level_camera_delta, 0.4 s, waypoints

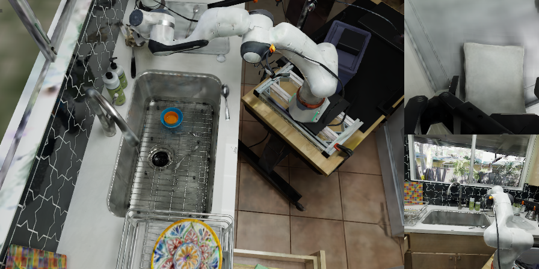R -182 1226 1155, 23 87 44, 90 -2 -44, 88. Camera 1492, 0 89 46, 100 0 0

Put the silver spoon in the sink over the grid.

R497463468501500501501
